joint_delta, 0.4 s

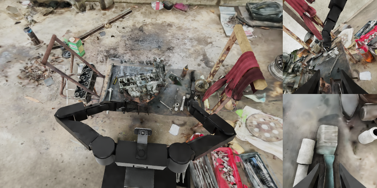R joints -70 59 89 -94 -91 -40 33, 533 -372 20, 60 -6 -80, -9 -100 0, 29. L joints 78 -58 -95 114 28 -14 24, 357 71 181, 8 -99 -8, -74 0 -67, 33. Camera -180 -4 1205, 54 4 -84, 9 -100 1

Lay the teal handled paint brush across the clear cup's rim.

R501500500500500500498471 L500500500500500500500501
